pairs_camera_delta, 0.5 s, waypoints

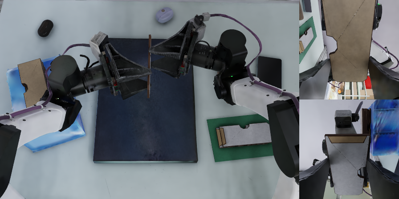R 13 -110 772, -95 -27 14, 1 43 90, 62. L -11 -55 746, 94 -31 15, 1 -42 -91, 62. Camera 880, 0 -39 -92

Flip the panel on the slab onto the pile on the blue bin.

R: position x=-1 y=+0 z=+1 rotation rx=+0.3 ry=+0.2 rz=-0.1 grip=+23 | L: position x=+0 y=-1 z=-1 rotation rx=+0.3 ry=+0.2 rz=-0.3 grip=-11
